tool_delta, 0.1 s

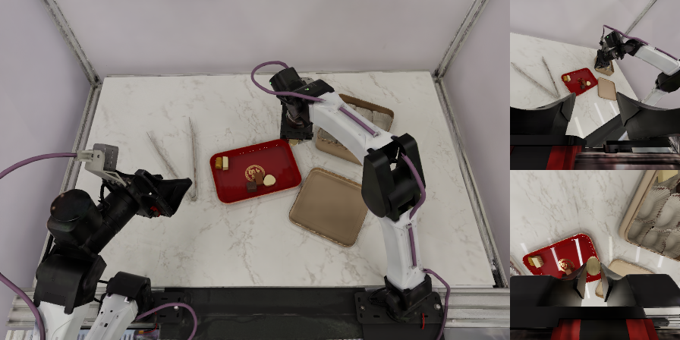R 83 849 592, 1 90 44, 100 3 -8, 27. L -185 643 354, 51 13 85, 77 -50 -39, 87. Camera 955, -2 86 50, 100 3 0

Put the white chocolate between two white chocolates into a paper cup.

R524532484500501493484
